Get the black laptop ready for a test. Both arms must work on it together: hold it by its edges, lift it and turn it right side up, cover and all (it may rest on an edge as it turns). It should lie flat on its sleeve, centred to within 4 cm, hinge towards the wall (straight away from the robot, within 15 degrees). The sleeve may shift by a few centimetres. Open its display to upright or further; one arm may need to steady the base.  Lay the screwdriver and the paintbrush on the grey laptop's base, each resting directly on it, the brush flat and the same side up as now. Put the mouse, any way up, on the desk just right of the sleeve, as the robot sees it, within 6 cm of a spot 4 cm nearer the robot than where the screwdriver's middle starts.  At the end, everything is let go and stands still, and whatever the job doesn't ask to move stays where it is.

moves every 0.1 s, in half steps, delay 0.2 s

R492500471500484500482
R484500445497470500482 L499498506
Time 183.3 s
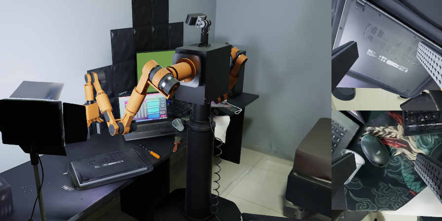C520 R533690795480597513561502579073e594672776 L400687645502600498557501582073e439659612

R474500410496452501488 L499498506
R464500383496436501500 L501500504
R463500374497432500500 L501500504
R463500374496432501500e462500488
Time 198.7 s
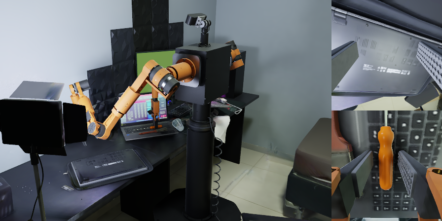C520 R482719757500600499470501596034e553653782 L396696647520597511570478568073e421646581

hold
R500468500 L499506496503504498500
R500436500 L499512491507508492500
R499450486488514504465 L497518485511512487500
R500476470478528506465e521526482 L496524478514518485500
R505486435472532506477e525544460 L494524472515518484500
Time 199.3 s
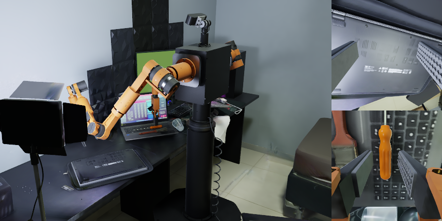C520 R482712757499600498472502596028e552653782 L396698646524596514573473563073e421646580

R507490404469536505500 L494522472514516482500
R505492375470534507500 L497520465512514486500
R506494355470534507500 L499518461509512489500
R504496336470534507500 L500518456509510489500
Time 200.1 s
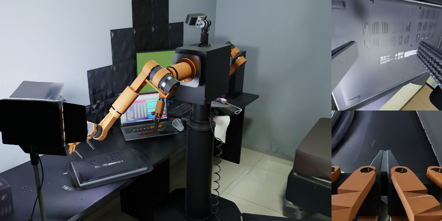C520 R483707705479589461522544587000e565672754 L395707631548585523576447537073e419643571

R485498343470534507500e563524372 L476520468498498501500
R476498364470534507500 L475522469498496504500
R468498385470534507500 L474524467498496504500
R462524421481520504500 L476524470
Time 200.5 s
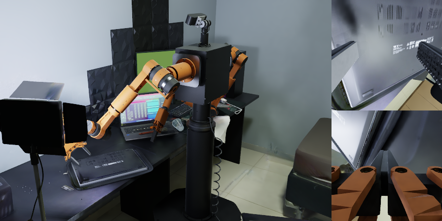C520 R479706671462577449540563566000e576678729 L391711623551583523576444534073e418640570

R458550449493506500500e491496487 L478522474497498502500
R462552471e479498508 L481516481
R469550485 L487512485498498501500
R484528495 L492504493
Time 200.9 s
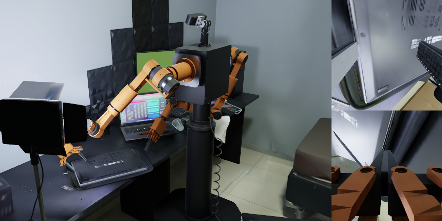C520 R471713656453571447546571553000e581679717 L386716617549584523576446537073e417638569

R496506498
hold
hold
hold
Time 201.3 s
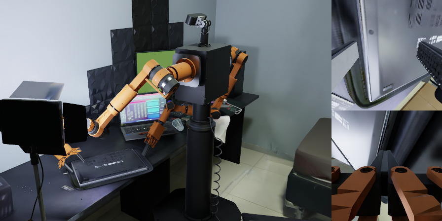C520 R468718654453571447547571553000e579678718 L385717616548585523576447538073e416638569

R499504496 L503504498
R497512492 L505506496
R499520496 L502516496
R500524500e496504525 L500524500
R500520500e494504529 L500520500
R498518501 L500516500
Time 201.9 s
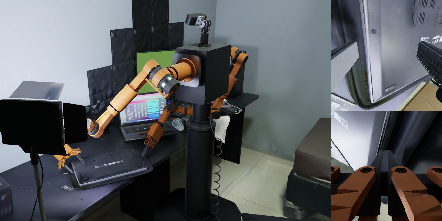C520 R467721653453570446546571553000e579678718 L385719615548585523576447538073e417638569

R500514500 L500514500
R500510500 L501510502
L500506500
Re494500512
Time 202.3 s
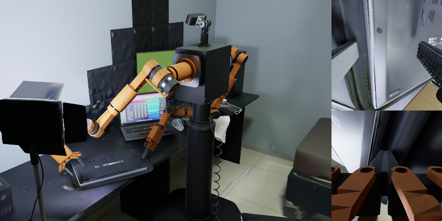C520 R467724653453570446546571553000e579679721 L385722614548585523576447538073e417639570

Re494500512
hold
hold
hold
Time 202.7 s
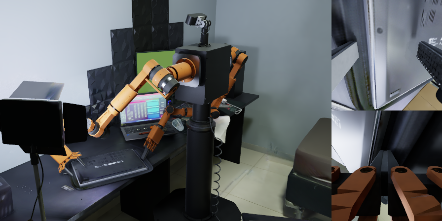C520 R467724653453570446546572553000e578679723 L385722614548585523576447538073e417638571

R500498500 L500496503
R499496498 L504494505
R493498498 L509496506
R489500495e481496514 L514500505
R488500494e480496517 L511502505
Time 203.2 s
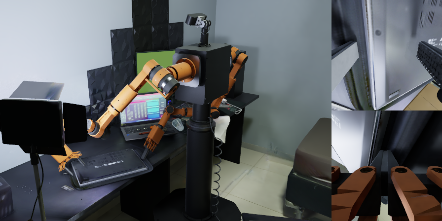C520 R467724653453570446546572553000e578679723 L385722615547585523576448538073e417639570

R489498495 L510500503
R489494495 L511498505
R489494498 L511496505
R489492498 L510496503
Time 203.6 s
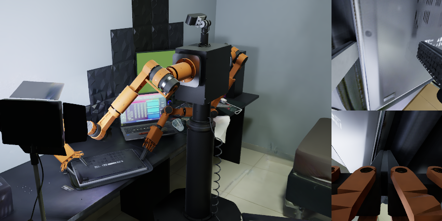C520 R465724651454570446546571553000e575678725 L387722616547585522577448538073e419641569

R488492497e482496516 L511496505
R489494498e480496520 L512496506
R490494500 L512494506
R492494499 L512496506
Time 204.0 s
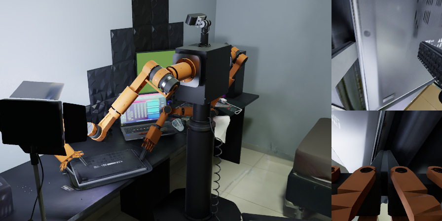C520 R464724651455571446547570553000e572677726 L387722616545587522577450539075e420642567

R493494500 L511498505
R493496500 L510496507
R493496500 L509496506
R493494500 L509496506
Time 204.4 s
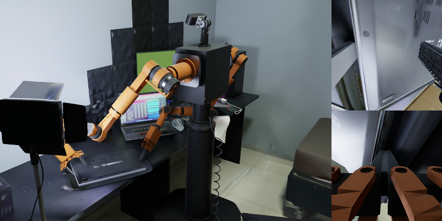C520 R464724651455571446547570554000e571677727 L387722615544587522578450539076e420642567

R493494500 L510496507
R496496501 L510496507
R496496501 L509496506
R493496500 L511498505
R493492500 L510496507
R493488498 L510492507
R490484497 L513488508
R490480497e485496513 L513484508
R492478499e484496519 L513482508
R491478501 L512480506
R495474506 L514482509504498495500
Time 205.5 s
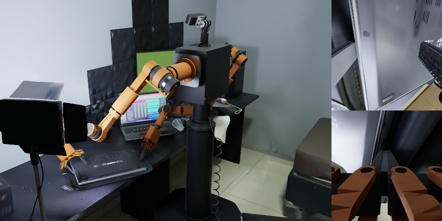C520 R464724651456573447549569554000e570677728 L387720616544587522578451539076e420642566

R498470511496500505500 L519484516504498492500
R496478508496500505500 L517490513502500493500
R497480510496502505500 L515492514505500494500
R501474514495502506500 L520492517506498491500
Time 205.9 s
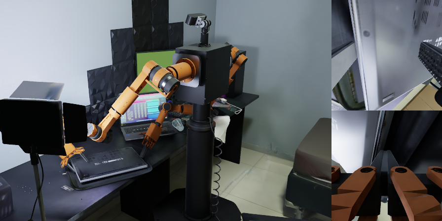C520 R465721653456573447549569554000e570677730 L388717616546586523576449540076e420642565

R501474519495502506500e512506533 L523492521506498491500
R503476520495502506500e512504533 L523492521506498491500
R497482512498502507500 L518494514502498493500
R498482511496502505514 L518494514502498493500
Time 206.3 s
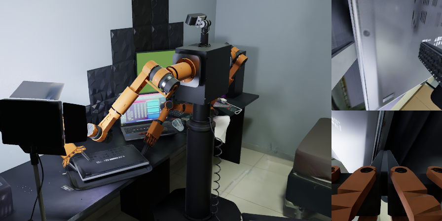C520 R467718657454570446548571552000e573678735 L391716619549583526573445540076e420642566

R502476516496502505506 L520494517506498491500
R503476520496504505506 L523494521506498491500
R501476519495504506500 L524492522506498491500
R503478520495502506506 L523492521506498491500
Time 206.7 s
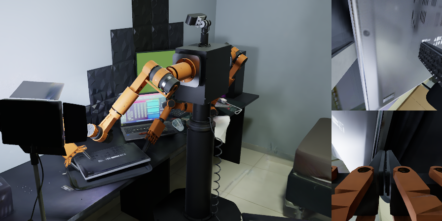C520 R468715660452568445547573550001e576679738 L393716621551581528570442540076e421643567

R503476520495502506506 L523492521506498491500
R498482511496502505506 L516492515504498492500
R499482513496502505508 L518492514504498492500
R503476518496504508508 L521492519505498494500
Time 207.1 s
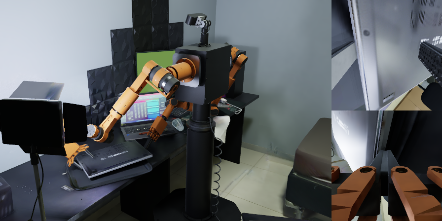C520 R470712664449566444546575547000e580680741 L396715624554578531567438540076e421644568

R503478520496504508508 L522492524507498492500
R503478520496502505508 L523492521506498491500
R503476520496504505508 L523492521506498491500
R504476519495504506508 L524492522506498491500
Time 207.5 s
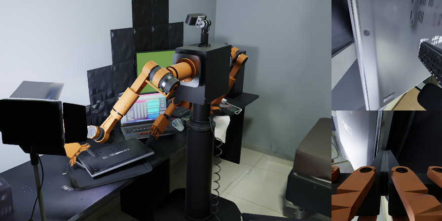C520 R472709668446563444544578544000e585681744 L398715626556576534564434540076e422645569

R507478520495502506508 L523492521506498491500
R501484514496502505508 L517492517505498494500
R499484513496502505511 L519492516505498494500
R503478518495502506511 L523492521507498492500
